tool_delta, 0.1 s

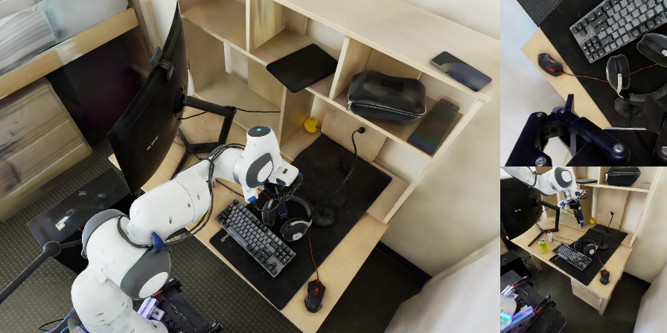R 108 1066 536, 24 94 -23, -15 27 95, 88. Camera 1368, 0 83 55, 100 0 0

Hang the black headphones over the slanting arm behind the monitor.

R456595537502484514500
